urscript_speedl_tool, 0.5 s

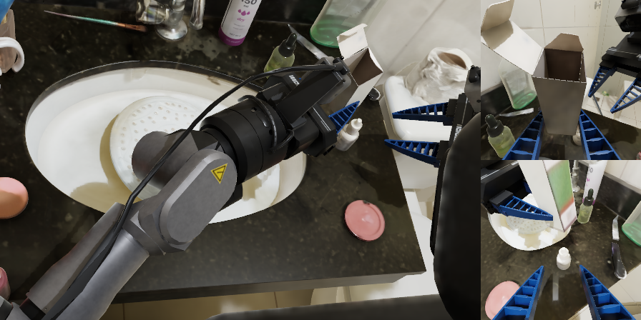R 415 628 434, -75 59 29, 36 0 93, 48. L 317 602 460, 79 8 61, 61 3 -79, 40. Camera 721, 24 85 47, 96 -27 0

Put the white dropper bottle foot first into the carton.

speedl(in_tool([0.000, 0.000, 0.000, 0.00, 0.00, 0.00]), a=5) # right
rq_move(133) # right
speedl(in_tool([0.045, 0.098, -0.104, -0.04, -0.06, 1.51]), a=5) # left
rq_move(167) # left
